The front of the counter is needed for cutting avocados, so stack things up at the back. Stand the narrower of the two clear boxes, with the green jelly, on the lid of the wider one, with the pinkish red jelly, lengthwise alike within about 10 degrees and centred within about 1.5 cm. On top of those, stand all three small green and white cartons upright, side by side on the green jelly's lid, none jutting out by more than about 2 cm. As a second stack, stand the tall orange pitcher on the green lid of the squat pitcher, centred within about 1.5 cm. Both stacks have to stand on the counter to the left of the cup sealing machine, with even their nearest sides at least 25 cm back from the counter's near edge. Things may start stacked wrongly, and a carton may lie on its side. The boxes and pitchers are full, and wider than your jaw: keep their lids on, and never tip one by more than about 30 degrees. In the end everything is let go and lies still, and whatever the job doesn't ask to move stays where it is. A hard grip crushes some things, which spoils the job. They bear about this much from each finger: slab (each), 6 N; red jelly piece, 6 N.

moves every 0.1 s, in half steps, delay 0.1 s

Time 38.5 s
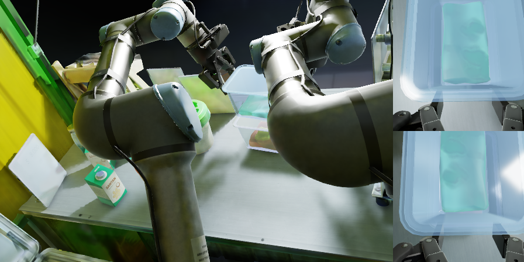C537 R519666477465591521552500586061 L475666503536591479449500414060

R496496500 L509500496
R496496500 L509498496
R496496500 L509498496
R496494502 L509498496
R496494502 L509498496
R496494502 L509498496
R494494502 L509498496
R496498502 L510506498
R499502503 L510512498
R499506503 L510516498
R499510503 L509514496
R498508501 L507510497
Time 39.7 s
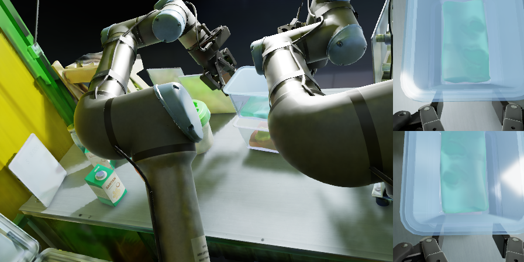C537 R519667477465591521552500586061 L476667503536591479449500414060

R500504500 L506508498
R499502498 L504506498
R501502497 L502506499
R509504494 L495506504
R514502492 L488506507
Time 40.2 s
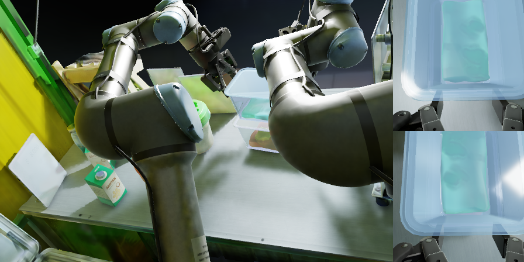C537 R520669477465591521552500586061 L475669504536591479449500414060

R517496489498500496500 L482500509502502504500
R514490488495500493500 L482492509503502507500
R514482488494500490500 L484484509504500509500
R511476491494500491500 L487480505504500509500
R508458493498500494500 L491460504502500506500
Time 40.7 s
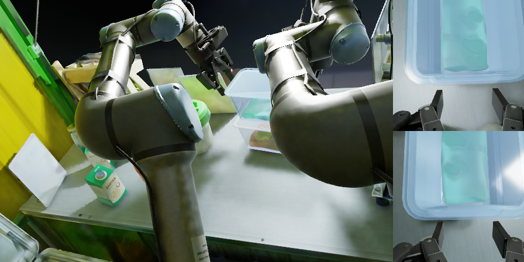C537 R523667475470594518552500586061 L472667506532593480449500414060

R505440496 L494438502
R503426497 L499426503
R504426498 L496434502
R503430497 L498436501
R502434499 L500438500
